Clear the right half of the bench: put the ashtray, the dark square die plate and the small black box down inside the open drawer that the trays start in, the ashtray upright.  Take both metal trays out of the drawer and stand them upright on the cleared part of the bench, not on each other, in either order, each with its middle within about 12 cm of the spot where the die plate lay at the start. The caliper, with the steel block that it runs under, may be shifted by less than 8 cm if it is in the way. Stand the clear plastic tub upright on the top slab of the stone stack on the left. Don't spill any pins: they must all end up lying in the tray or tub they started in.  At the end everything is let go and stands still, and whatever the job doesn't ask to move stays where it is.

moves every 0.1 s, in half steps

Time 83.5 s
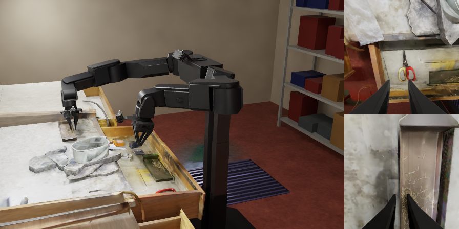C520 R378680695508598480406501465017e422611752 L467652590481598494473500596027e545589567

R503462497
R517454494
R529446492
R571458482502492507500
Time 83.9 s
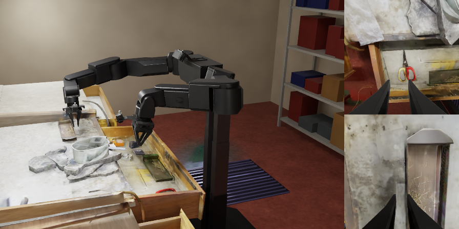C520 R383674692508598480405501468017e422608756 L467652590481598494472500596027e545589567

R605474467500492504500
R636488457499486502500
R642492453499486502500
R642500458499488502505
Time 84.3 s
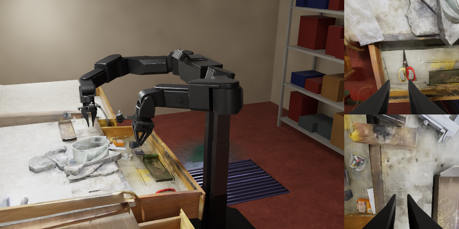C520 R401672685506598479405499468017e423607764 L467652590481598494473500596027e545589567

R641506461499488502505
R644516465500488500505
R644522465500490500500
R641524461500490500500
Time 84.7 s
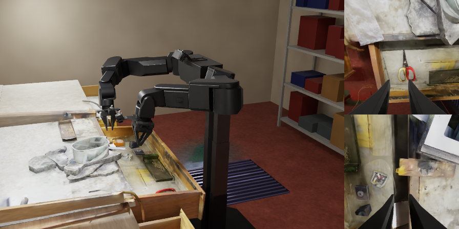C520 R428674676505597477405497468022e423611763 L467652590481598494473500596027e545589567

R647528457500486500500
R642538459499486502505
R638546462500488500505
R628564467501490498505
